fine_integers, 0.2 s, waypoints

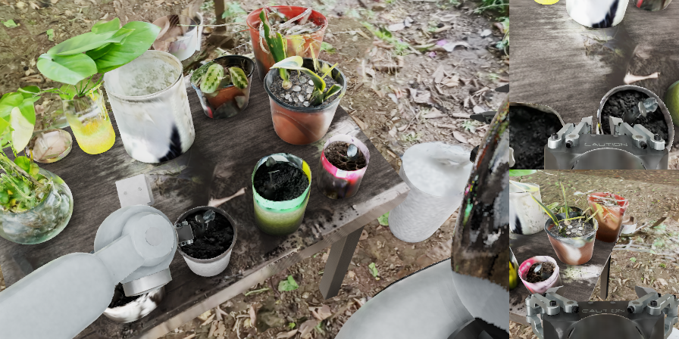R 413 -432 256, 72 33 -61, 41 -91 -1, 101. L 431 190 114, 46 -17 -87, -10 -98 14, 25. Camera 5 201 863, 56 -22 -80, -37 -93 0
41295,-43235,25621,-26042,-5505,-12760,10100,43140,19023,11417,28899,-967,7117,2533

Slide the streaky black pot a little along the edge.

41295,-43235,25621,-26042,-5505,-12760,10100,43032,19043,10908,28923,-1001,7071,2438
